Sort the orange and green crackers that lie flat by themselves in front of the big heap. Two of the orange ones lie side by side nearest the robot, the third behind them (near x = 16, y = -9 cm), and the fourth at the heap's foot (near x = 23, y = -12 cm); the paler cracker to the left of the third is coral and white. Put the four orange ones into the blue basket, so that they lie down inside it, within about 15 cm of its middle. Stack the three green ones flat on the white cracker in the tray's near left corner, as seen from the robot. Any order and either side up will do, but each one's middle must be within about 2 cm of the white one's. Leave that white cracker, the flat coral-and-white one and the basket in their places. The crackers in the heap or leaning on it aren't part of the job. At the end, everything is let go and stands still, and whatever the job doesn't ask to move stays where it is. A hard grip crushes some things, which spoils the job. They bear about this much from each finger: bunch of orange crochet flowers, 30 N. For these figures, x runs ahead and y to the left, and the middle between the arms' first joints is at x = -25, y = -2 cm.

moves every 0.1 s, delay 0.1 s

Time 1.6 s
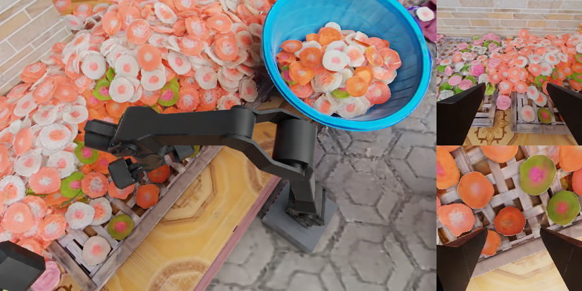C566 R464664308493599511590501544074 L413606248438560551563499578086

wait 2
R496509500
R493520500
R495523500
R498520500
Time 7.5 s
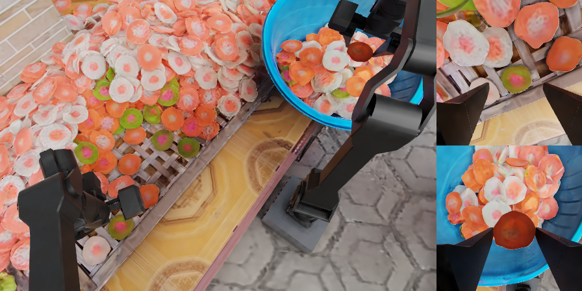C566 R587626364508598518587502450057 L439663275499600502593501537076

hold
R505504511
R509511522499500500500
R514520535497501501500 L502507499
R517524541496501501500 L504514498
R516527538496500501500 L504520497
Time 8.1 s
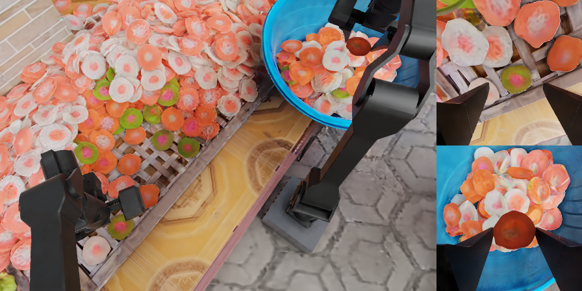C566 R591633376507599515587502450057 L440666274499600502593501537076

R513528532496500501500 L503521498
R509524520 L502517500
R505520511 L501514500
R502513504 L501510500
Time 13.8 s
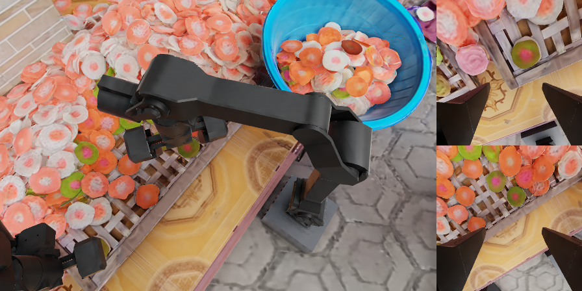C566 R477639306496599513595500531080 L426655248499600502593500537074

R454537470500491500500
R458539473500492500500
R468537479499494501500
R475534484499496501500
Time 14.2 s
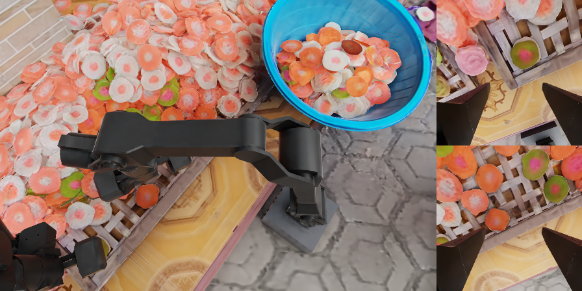C566 R461654295494599512591500542080 L426655249499600502593500537074

R484528490500497500500
R489522493
R495511497
R498503500
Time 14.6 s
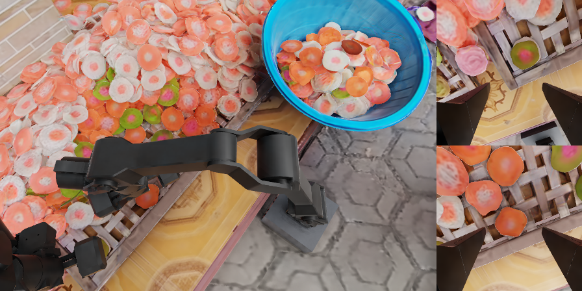C566 R456663292494599511590500544080 L426655249499600502593500537074

hold
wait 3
R499511500
R499521500
R500525499
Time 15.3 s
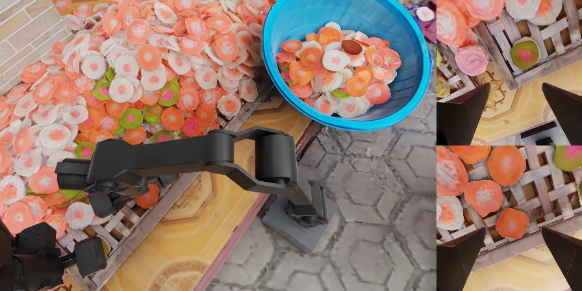C566 R456667293494599511590500544080 L426655249499600502593500537074

R500521500
R500514500
R500509500
R500505500
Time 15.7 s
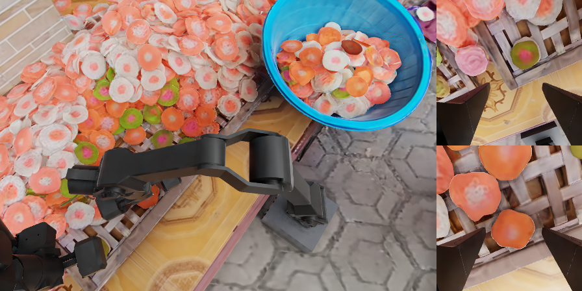C566 R456673292494599511590500544080 L426655249499600502593500537074

R501504500
R500503500500500500495
R500501500500500500495
R500500500500500501495
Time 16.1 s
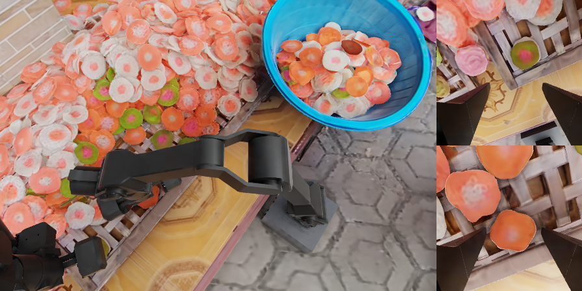C566 R456674293494599511590500544071 L426655249499600502593500537074

R500499500500500501495
R501500500500500500495
R500500500500500500495
R500500500500500500495
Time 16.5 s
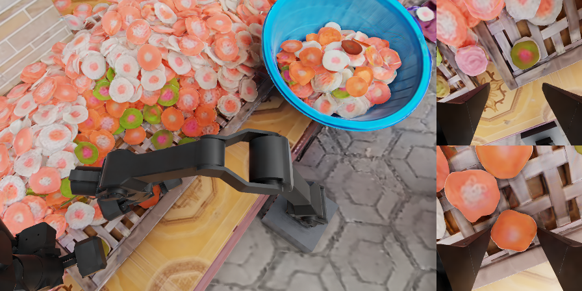C566 R456674293494599512590501544068 L426655249499600502593500537074

R499500500500500500495
R499500500500500500495
R500500500500500500495
R500500500500500500495
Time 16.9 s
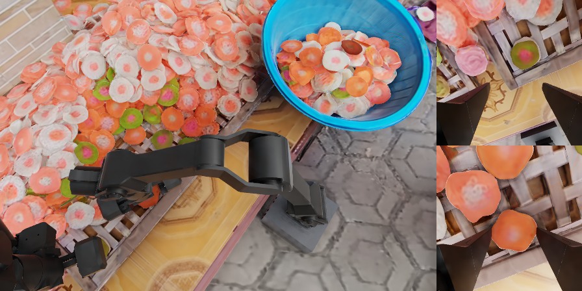C566 R456674293493599512590501544061 L426655249499600502593500537074

R501490500500500500507
R501479500
R499471500
R498470500
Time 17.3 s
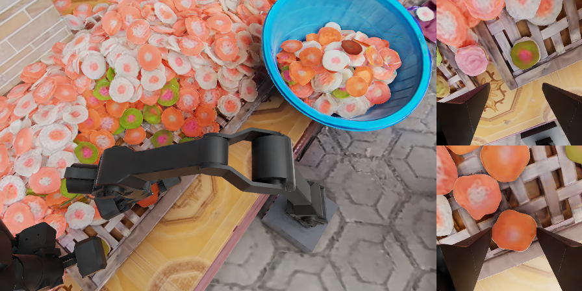C566 R456668293494599512590501544061 L426655249499600502593500537074

R499481500
R500493500
hold
hold
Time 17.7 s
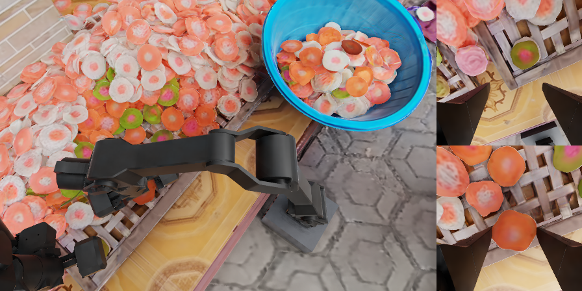C566 R456663293493599512590501544061 L426655249499600502593500537074

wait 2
R506488504
R511475508500502500500
R522461515499505500500
R531456521499506500500
R541456528500507500500 L508498510
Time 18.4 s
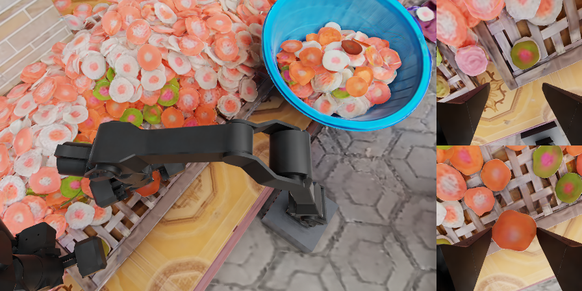C566 R464650298495599511592501538061 L426655249499600502593500537074

R546458531500508500500 L515496521501501500500
R551463534500510501500 L524495535503502501500
R553466535501510504500 L529494543505503501500
R554471536503510506500 L535496550506503501500
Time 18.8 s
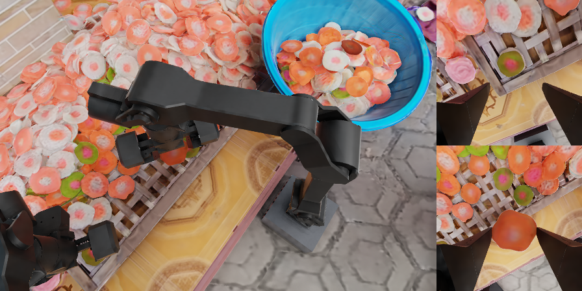C566 R483634311493599512597503526061 L434654261498600505594500534074

R555473536504511507500 L537497554507504501500
R556475537506512506500 L538500555507504501500
R557477538506512505500 L539501556508505502500
R557480538506512502500 L538502556508505502500
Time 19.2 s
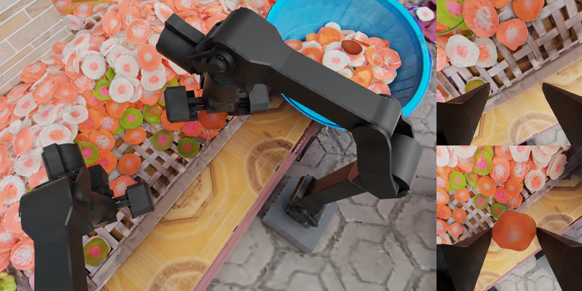C566 R505624326487597521599511510061 L450654282497599515596498528074

R558481539506513501500 L538502556508504502500
R558483538505513499500 L538505555508504502500
R559485539504513498500 L538506555507504502500
R560490539503513497500 L536508553506503501500
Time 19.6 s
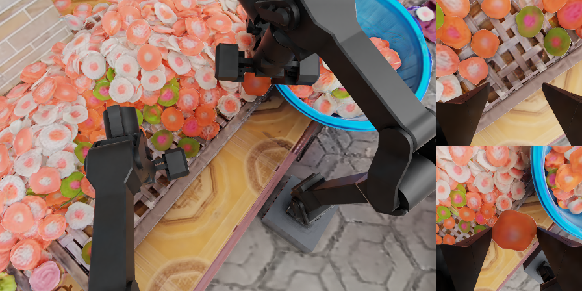C566 R529617342492595529599510492061 L466656305496597526597498522074

R560494540502513496500 L534509550506503501500
R560500539500513497500 L528510542504502501500
R559504539499513497500 L524510536
R558512539497512498500 L517510525
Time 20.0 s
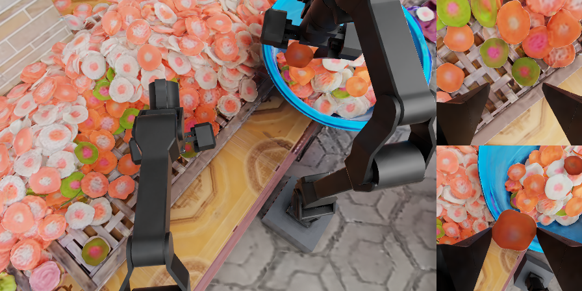C566 R552617357501595530596507474061 L478661322496595531598498519074

R557516539496511498500 L512510518
R556523537495510499500 L506505509
R554527536494510500500 L501501503
R550532533493509501500
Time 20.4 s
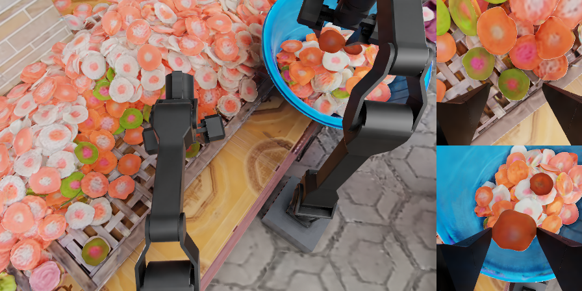C566 R575626372507597523591503459061 L481664326496595530598498519074

R547533531491508502500
R538531525493505502500
R531527521496504502500
R522520515498503501500
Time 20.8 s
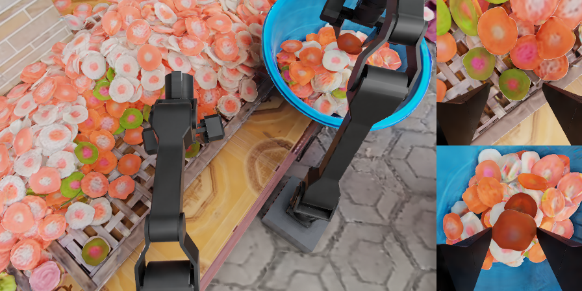C566 R591639383506599513587501451061 L481664326496595531598498519074

R516514511
R508509506
R503507502
R500504501
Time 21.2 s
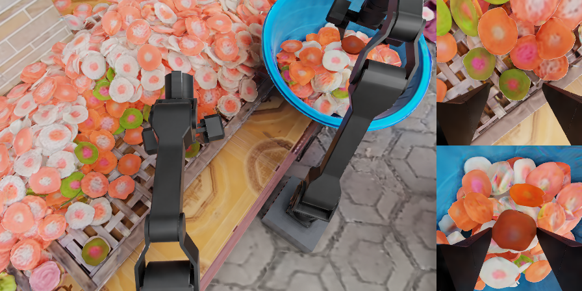C566 R595644385506599511586501449061 L481664327496595531598498519074

R500503500
hold
hold
hold
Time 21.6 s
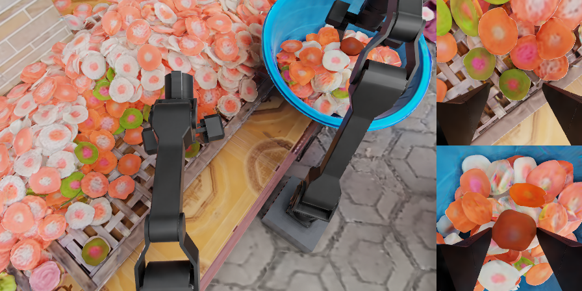C566 R595644385506599512586501449061 L481664327496595531598498519074

hold
hold
R500500500500500500515
R500500500500500500515
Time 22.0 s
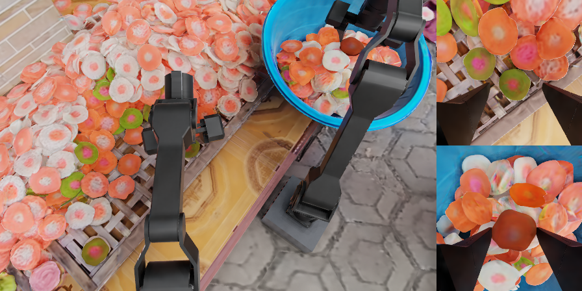C566 R595644385506599512586501450066 L481664327496595531598498519074

R499500500500500500509
hold
hold
hold
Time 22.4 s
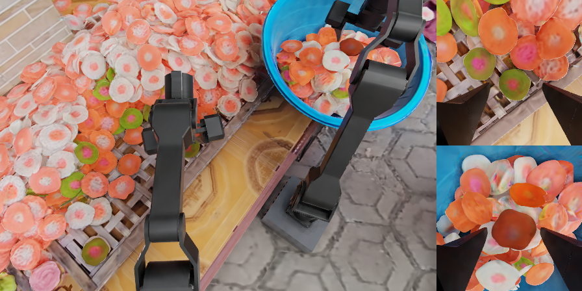C566 R595644385506599512586501450075 L481664327496595531598498519074

hold
L501511498496500500500
L503521497493500500500
R500491500501500500500 L501524497494499500500
R500482499503500499500 L500522498497499500500
R499472498506500498500 L500515499
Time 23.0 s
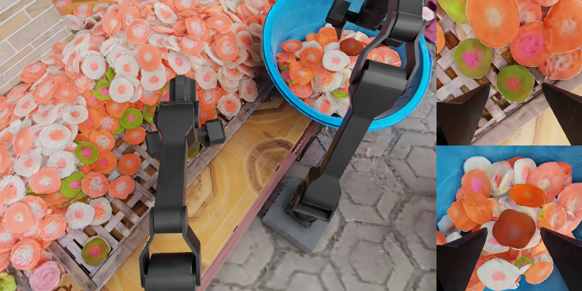C566 R595641385506599513586501450075 L482672325495597524598500520074

R498467495507500498500 L500510500
R497470493505500498500 L500505500
R497475491504500498500 L500504500
R498486495 L499503500499500500495
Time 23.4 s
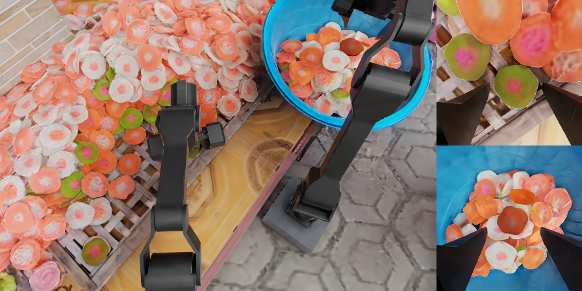C566 R594630383509597521586503450075 L482674325495597524598500520074

R499495499 L500500500500500500495
L499501500500500500495
L499501500500500500495
L500501500500500500495
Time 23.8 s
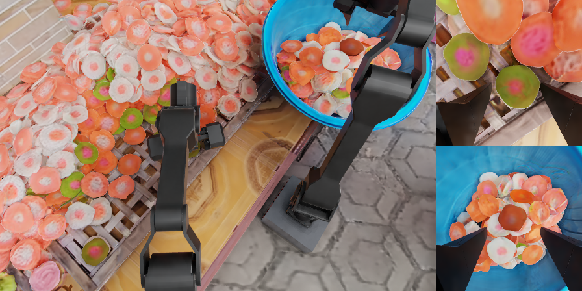C566 R594628382509597522587503450075 L482674325495597524598500520061

L500500500500500500495
L500501500500500500495
L500501500500500500495
L500501499499500500495
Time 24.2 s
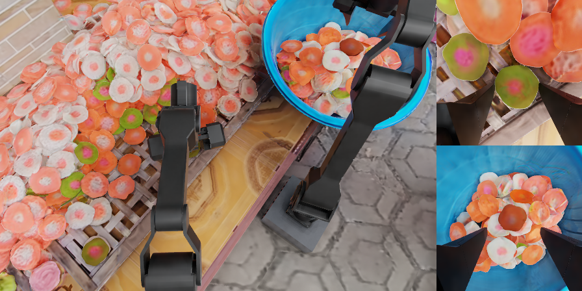C566 R594628382509597522587503450075 L482674325495597524598500520060

L500500500500500500495
L500500500500500500495
L499499498500500500507
L499498496
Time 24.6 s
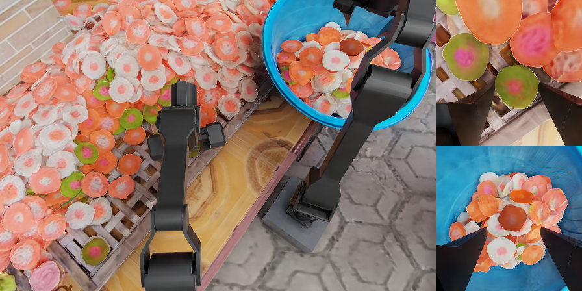C566 R594628382509597522587503450075 L482674325495597524598500520060

L499498494
L499496493
L499487495
L499478498
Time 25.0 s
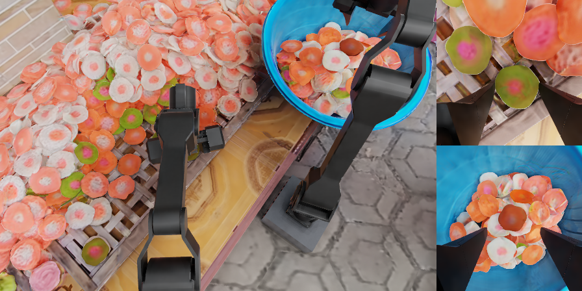C566 R594628382509597521587503450075 L481673323495597523598500521060

L499473496
L499472493
L499483495
L499493499
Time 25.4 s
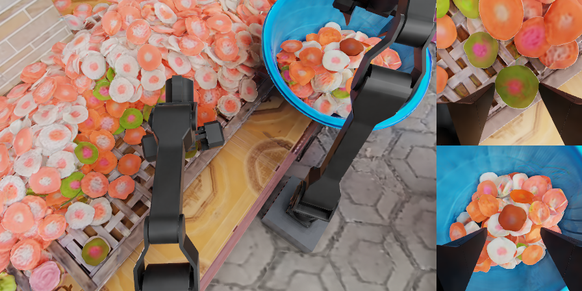C566 R594628382509597522587503450075 L481663321495597524598500520060

L499498501
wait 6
R489495494500497499500 L492496490
R477489489500493499500 L484492480
R460483482502488497500 L472491467
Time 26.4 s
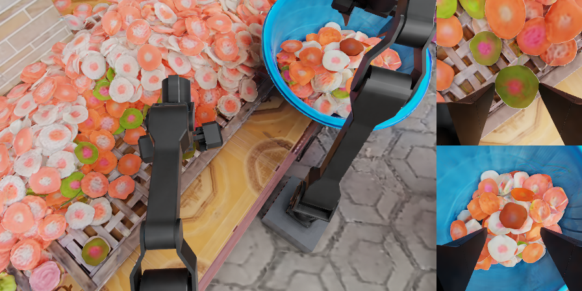C566 R590626381509597522589502454075 L477662317495597524598500520060

R451479478505484495500 L466490459
R442480475506478494500 L460494452500500501500
R438482473505475494500 L456497448
R437487471502473495500 L456501447
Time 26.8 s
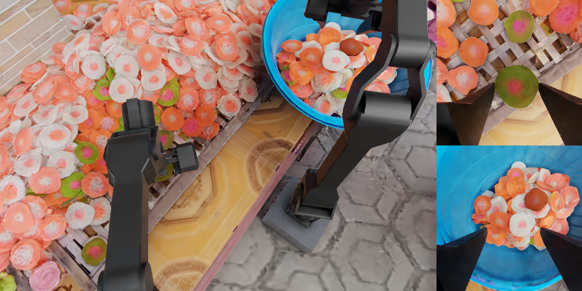C566 R568618371508595531598498481075 L462658299494597524598500521060

R437490471500472495500 L457504447499500501500
R440495472499471496500 L457508447
R441499473498470496500 L457510448
R444502474497471496500 L459514451
